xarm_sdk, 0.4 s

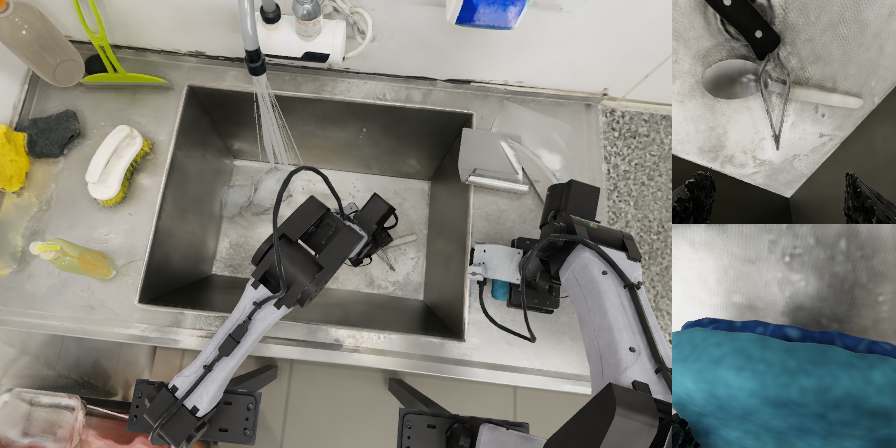R 263 -301 427, -5 -14 -99, 100 -8 -4, 64. L 366 -60 135, 15 -26 -95, 61 -74 29, 64. Camera 142 0 1153, 25 3 -97, 11 -99 0
right.set_servo_cartesian([263.3, -300.6, 426.6, -177.9, 8.4, 85.6])
right.set_gripper_position(578)
left.set_servo_cartesian([365.9, -60.0, 135.2, 162.9, 2.6, 38.9])
left.set_gripper_position(576)

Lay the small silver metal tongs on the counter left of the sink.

right.set_servo_cartesian([267.4, -302.4, 403.9, -179.7, 8.7, 85.8])
right.set_gripper_position(407)
left.set_servo_cartesian([365.0, -87.6, 60.9, 166.0, 6.1, 41.3])
left.set_gripper_position(575)
